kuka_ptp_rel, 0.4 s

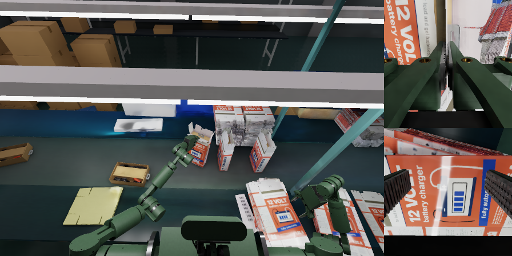R joints 131 -49 81 106 63 -133 -69, 303 -572 219, -1 9 -100, -99 -15 0, 84. L joints -136 -119 118 -57 10 55 -105, 757 9 307, 72 -38 -58, 51 -27 82, 2. Camera -75 57 1292, 69 0 -72, 1 -100 1

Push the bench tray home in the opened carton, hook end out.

R: PTP_REL {A1 -0.04, A2 0.76, A3 -0.66, A4 0.07, A5 0.86, A6 0.85, A7 0.38}
R: GRIP(84.7)
L: PTP_REL {A1 6.08, A2 3.88, A3 5.56, A4 -12.22, A5 -0.95, A6 5.87, A7 -1.47}
L: GRIP(0.0)
